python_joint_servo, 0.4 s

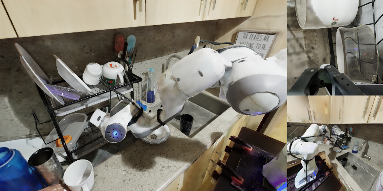R joints 40 54 -16 -79 -77 141 30, 786 278 116, 78 -39 -48, -43 21 -88, 61. Camera 221 601 633, 57 -64 -52, -76 -65 -2
arm.servo_j([0.698, 0.951, -0.287, -1.385, -1.347, 2.466, 0.530])
arm.gripper.move(0.061)

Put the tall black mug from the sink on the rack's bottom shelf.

arm.servo_j([0.839, 0.680, -0.312, -1.732, -1.408, 2.397, 0.656])
